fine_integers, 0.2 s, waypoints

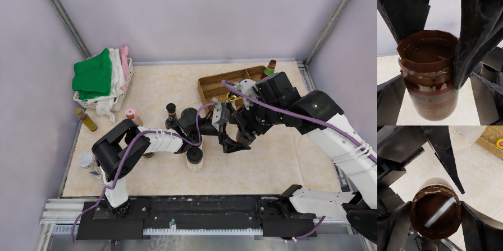R 215 -147 261, 41 38 -83, 68 -73 1, 62. L 207 -151 225, -17 -97 17, -98 18 0, 88. Camera -110 22 860, 49 3 -87, 0 -100 -4
21541,-14699,26066,-26227,-10366,-8075,6191,20672,-15126,22529,9657,-11512,11428,8776

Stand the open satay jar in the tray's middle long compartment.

21594,-14252,26828,-25827,-10291,-8512,4308,20791,-15290,20107,10342,-11497,10836,8840
